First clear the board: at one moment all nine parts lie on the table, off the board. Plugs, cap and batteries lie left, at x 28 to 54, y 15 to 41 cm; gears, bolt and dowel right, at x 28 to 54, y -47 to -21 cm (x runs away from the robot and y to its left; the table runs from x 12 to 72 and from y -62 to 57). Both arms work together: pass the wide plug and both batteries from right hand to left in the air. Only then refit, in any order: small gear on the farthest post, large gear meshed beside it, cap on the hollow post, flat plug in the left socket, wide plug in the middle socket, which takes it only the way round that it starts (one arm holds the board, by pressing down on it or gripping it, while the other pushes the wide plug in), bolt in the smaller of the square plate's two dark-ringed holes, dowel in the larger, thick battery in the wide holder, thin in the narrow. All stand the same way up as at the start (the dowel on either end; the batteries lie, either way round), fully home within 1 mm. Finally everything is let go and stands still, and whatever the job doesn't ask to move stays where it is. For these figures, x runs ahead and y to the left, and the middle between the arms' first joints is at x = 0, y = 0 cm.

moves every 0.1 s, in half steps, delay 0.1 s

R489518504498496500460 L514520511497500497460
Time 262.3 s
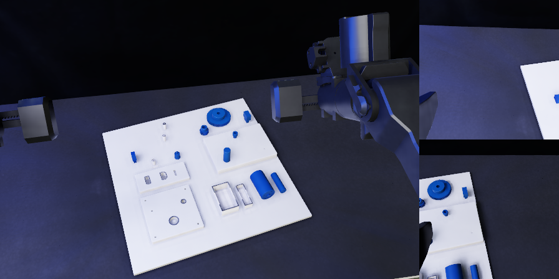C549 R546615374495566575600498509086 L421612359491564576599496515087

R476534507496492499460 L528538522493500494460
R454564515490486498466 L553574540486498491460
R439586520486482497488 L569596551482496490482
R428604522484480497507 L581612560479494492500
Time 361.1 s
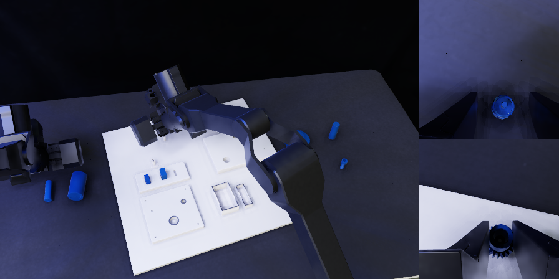C549 R471676418465571561585497552012 L405682392487580559597498524034

R502518498498500500490
R502512498
R500504500
hold
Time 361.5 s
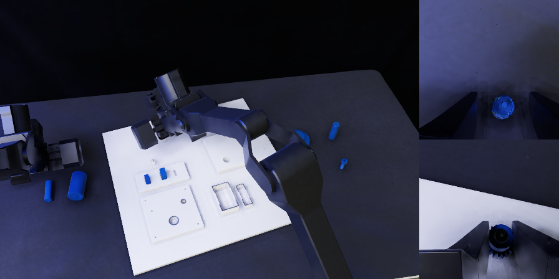C549 R471678417465572560585497552012 L405682392487580559597498524034

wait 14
R498498500500500500515 L500500500500502500472
R500494502502502502515 L500498500500500500472
R500494502502500500514 L502500498500500500486
R498496500 L502500500
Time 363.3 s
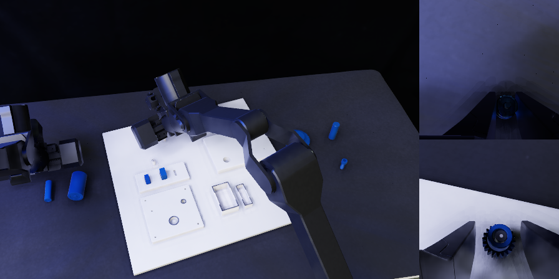C549 R471679417465572560585498552028 L405682392487580559597498524010

R506476489
R515456479
R540438466498504500500 L500482500
R562430458498506500500 L498464498
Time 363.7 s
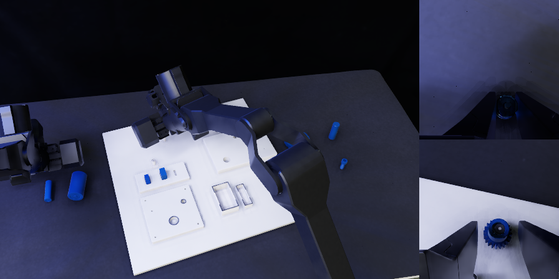C549 R474673414465572560585497552027 L405682392487580559597498523010

R602456464496514499500 L507440497
R630482474497520497500 L513422499
R648500478497524497500 L548438494500510500500
R648502478497526497500 L584460489500520500500
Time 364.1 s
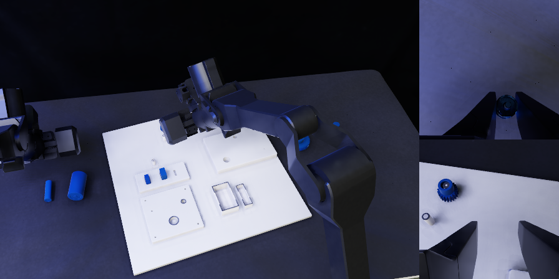C549 R499666407474574562591497541027 L408668392488580559598498522010

R647500480496528499500 L620486485500528500490
R649500483496530499500 L637496482500532500490
R649500481496532499500 L643502481500534500490
R648502478496534499500 L643502481500536500490
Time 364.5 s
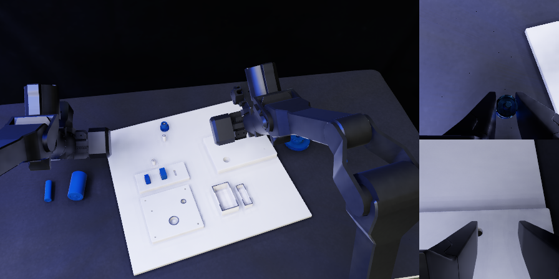C549 R528665403488576564598497521027 L434666388501580560600498501010

R639504482496532499500 L639502482500534500490
R630508487496530499500 L641502483500534500490
R586514498498520500500 L618514484500528500490
R548522506498512500500 L594526489500522500490
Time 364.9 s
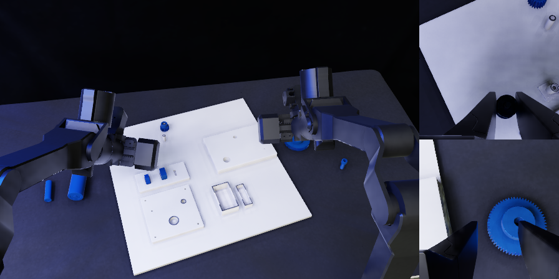C549 R551667401500577563600497503027 L458667385513580559598498480010

R515514507 L550538496500512500490
R505504503 L523544497500506500490
L504530499
L502512498
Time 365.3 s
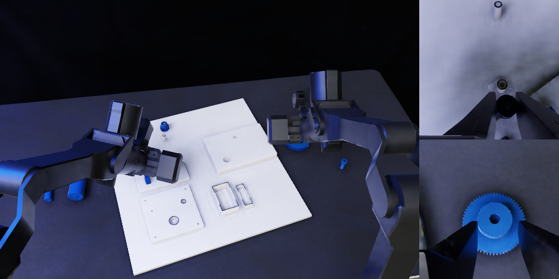C549 R555669401502578562600497500027 L467674384518580558596498472010

hold
hold
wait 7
R500500500500500500527 L503502517
R498502500500500500527 L507502534
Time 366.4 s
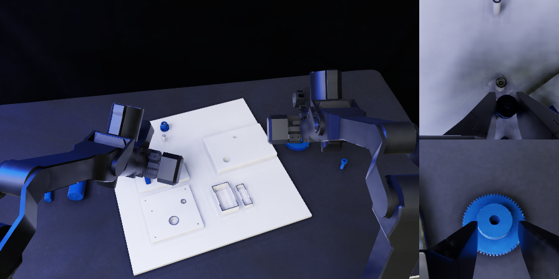C549 R555669401502578563600497500037 L468674385518580558596498472010

R500518508500500500516 L505508526
R498532518 L500516510
R499546522 L500520502498500502490
R501548525 L500520500
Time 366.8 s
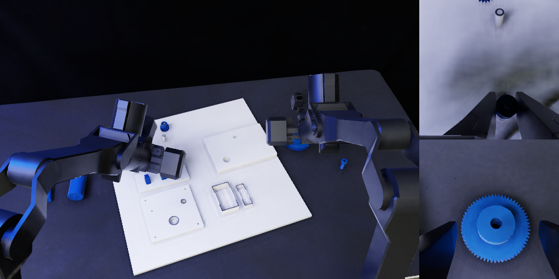C549 R554674404502578563600497500054 L469676388518579558596498472010

R500538520 L498514500
R499526514 L498510498
R500512508 L498504500
R500506502 L498504498
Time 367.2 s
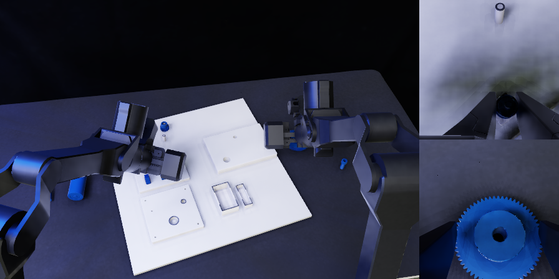C549 R554680407502578563600497500054 L469678388518580557596498472010

hold
L498504498
L500504498
hold
R500500500502500500468 L500498500500500502515
R500502498500500500468 L502496502502500500515
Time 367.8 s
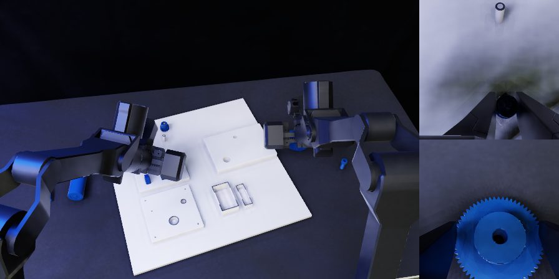C549 R554680407502578563600497500041 L469678388518580557596498472011

R500500500500500500481 L501494504502500500514
R502500500500500500493 L499496504
R500500500500500500493 L500478492
R500500500500500500493 L496460481
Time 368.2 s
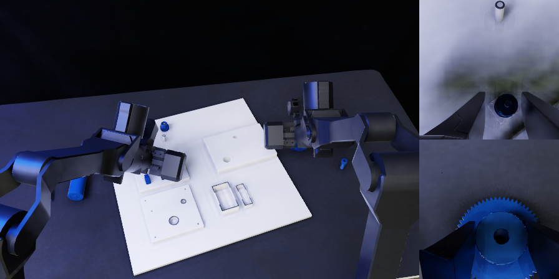C549 R554680407502578563600497500029 L469678388518580557596499472024

R500482500 L476440468498496500500
R500466498 L462432457496494499500
R495440497 L424454455492484500500
R490422498500498500490 L396478460489476502500
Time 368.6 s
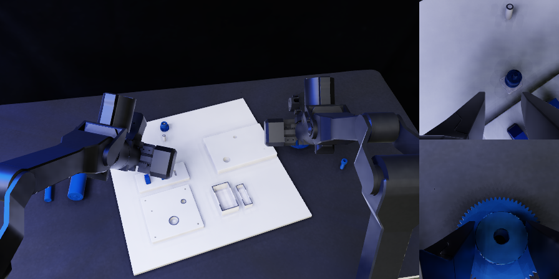C549 R554674407502578563600497500029 L461666380514582556597499477024

R454436494500488500490 L373494463485470503500
R420456491500480500490 L367498460484466501500
R384480486500474500490 L367500460484464501500
R368490484502470500490 L367500460484462499500
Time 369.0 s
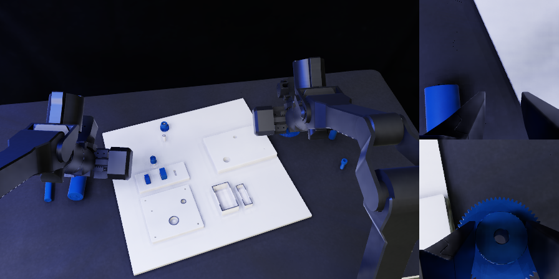C549 R543665406497578562600497509029 L438666373503587549600498497024

R361496483502468500490 L378504468486466499500
R361498483500468500490 L389508472488468499500
R362496485500468500490 L429516489494480499500
R361498483500470500490 L463526500498490500500
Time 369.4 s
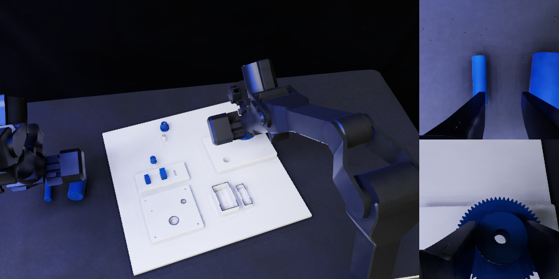C549 R516664402483578560595497531029 L415667367493592539598498520024

R361496483502472500490 L489516506
R363498483500472500490 L495504503
R382508485500476500490 L500496502
R402516489500480500490 L500496502
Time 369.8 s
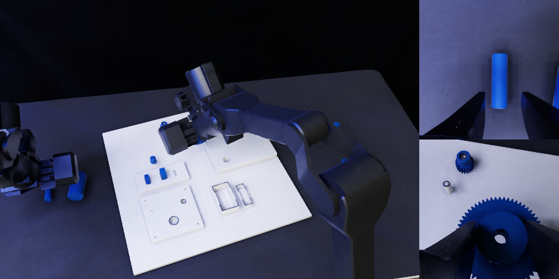C549 R486665399470578555586497551029 L412670367492592538597499523024

R444530496500490500490
R473536500 L499496504
R494524501
R498510500
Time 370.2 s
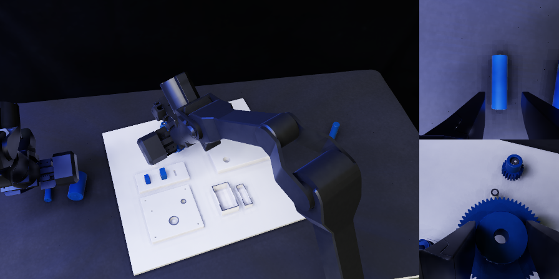C549 R479672398468578553583497555029 L412670367492592538597499523024

hold
hold
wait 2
R490500518 L499518506500500500513
R476500534 L498536510498502500513
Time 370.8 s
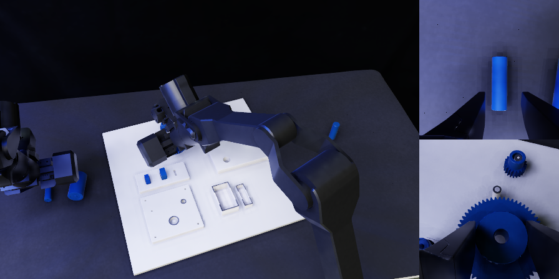C549 R478671399467578553583497555029 L412671368492592539597499523032

R470500543502500500490 L499550512498502500505
R470504545 L499552514
R479508530 L498542512
R491512514 L498530508
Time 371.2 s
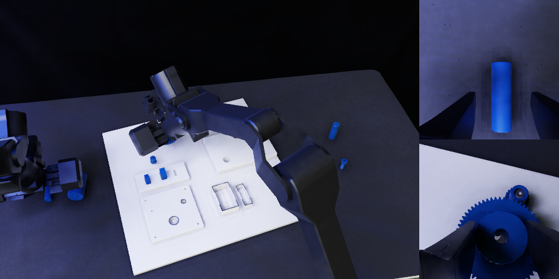C549 R473672406467578554584497555029 L412679370493592538598499522036

R497520503 L500514502
R497520503 L500506500
R500512502
R500504500
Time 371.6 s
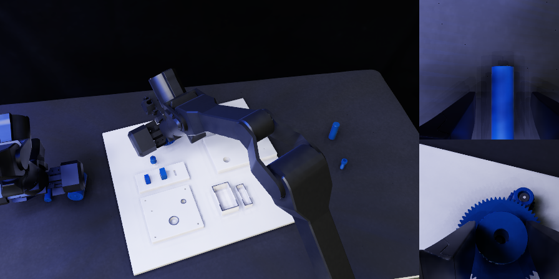C549 R472676408467578554584497555029 L412682371493592538598499522036

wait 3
R498508500
R498514500
R500518498
R501518496498498500490
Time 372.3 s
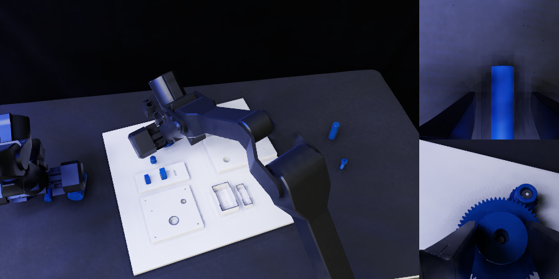C549 R472678407467578554584497555029 L412682371493592538598499522036

R500510498
R500504500
R500504498
hold
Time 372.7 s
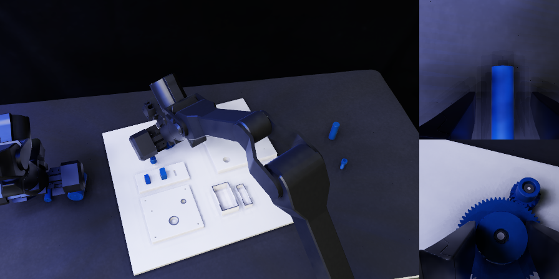C549 R472679407467578554583497555029 L412682371493592538598499522036

R502504498
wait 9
R498498502500500500515 L500500500500500500471
R497494503502500500515 L500500498500500500471
R497494503502500500512 L500500500500500500484
R500496502
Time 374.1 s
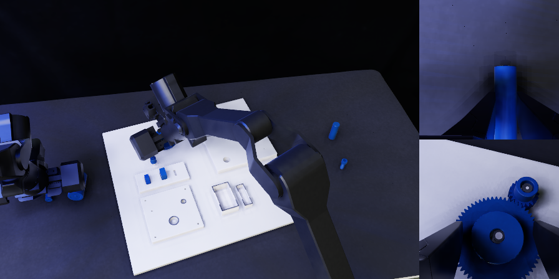C549 R472679407467578553583497555045 L412682371493592538598499522011

R506476493
R512458482
R533438470500502500500 L500482500500500500504
R553428462498504500500 L500466498
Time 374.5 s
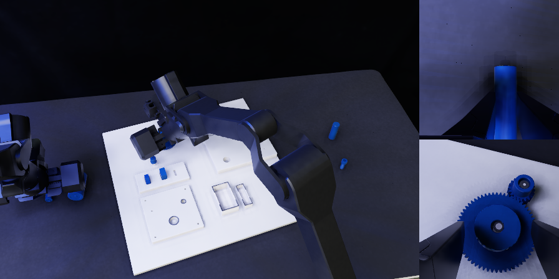C549 R475672404468578553583497555044 L412681370493592538598499522011

R589450464496512499500 L506440499
R617476470496518499500 L511424496
R634494473497522497500 L548436496498500498500
R636498474497524497500 L579458492497498495500
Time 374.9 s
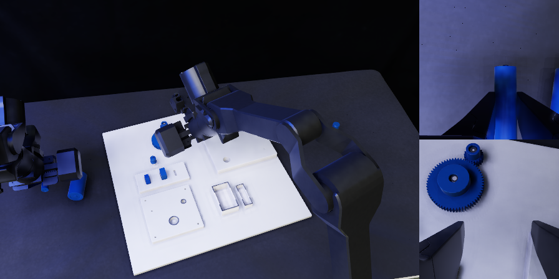C549 R497666397475581554589497546044 L415668370493592538598498522011

R638496476497528497500 L619482490495500495500
R638498474494528499500 L635492490495498497500
R638496474494530499500 L644498488494500499500
R638496474494532499500 L644498488495500497500
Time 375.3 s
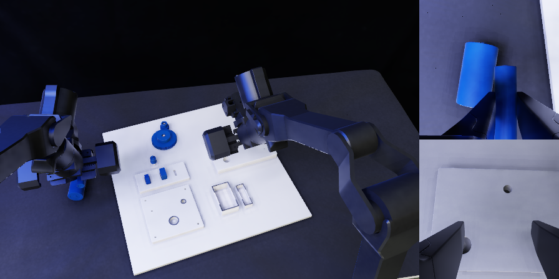C549 R524666391487583554596497527044 L441666368495594533597497522011

R636498474496534499500 L643496490
R638498474496536499500 L643496490
R640498475494538499500 L643498490500498502500
R640496475494540499500 L643498490502496502500
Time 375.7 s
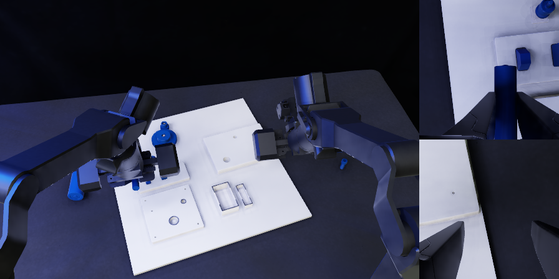C549 R548666386499585552600497507044 L466666366495595532598498522011

R628498476496538501500 L643496490504494501500
R619502478496534501500 L643496490504492499500
R582504489498524500500 L643496490506490499500
R552506497500514500500 L641498489506488499500
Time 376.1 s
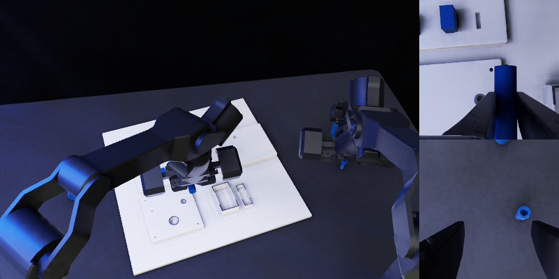C549 R572666381511587547598497482044 L495666364492594534597499526011

R520504502 L614512493506490499500
R508500502 L589528494506492499500
R500496502 L547540500504494501500
R500496502 L520542500
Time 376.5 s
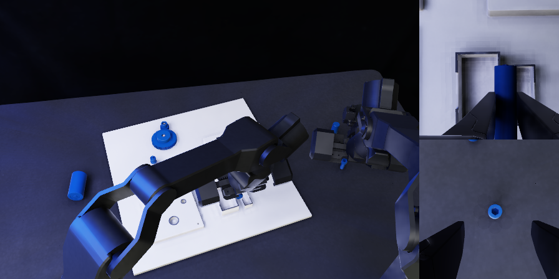C549 R577668381513588546597497478044 L516670363489592537595499532011

R502496502 L504526501
R502496502 L500510502
R499496504
hold
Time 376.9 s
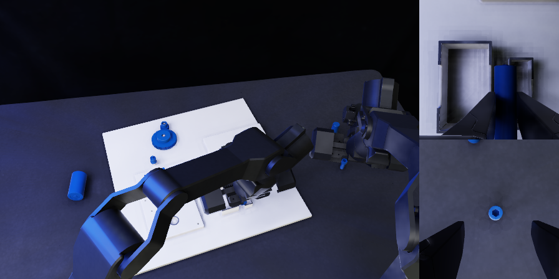C549 R577667381513587547597497478044 L517675363488592537594499533011

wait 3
R503518507500500500490 L512506509
R505536515500502500490 L523510517
R506550518 L518514512
R506552520 L505516503498500498500
